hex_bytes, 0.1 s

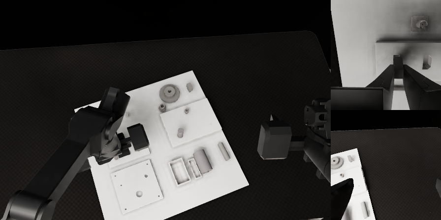R 245 488 204, -3 63 78, 100 1 3, 86. L -137 735 208, -2 100 7, 93 0 36, 7. Camera 779, 0 91 42, 100 0 0

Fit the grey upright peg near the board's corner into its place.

8008008008008008000008027FE8167FB7F87FDFFF
